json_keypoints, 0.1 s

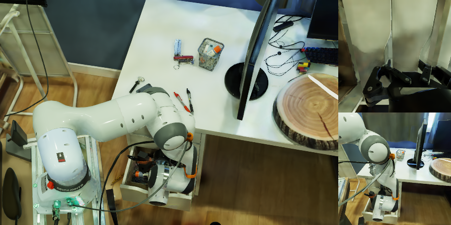R 374 293 -116, 30 95 -2, -1 2 100, 88. Camera 183 -659 1476, 12 55 -83, 98 -21 0
{"arm": {"points": [338.2, 178.8, -113.6, 374.3, 292.3, -169.6, 373.7, 294.4, -61.7]}}

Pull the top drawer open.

{"arm": {"points": [338.0, 178.6, -122.9, 370.6, 294.0, -157.4, 370.6, 294.2, -89.2]}}
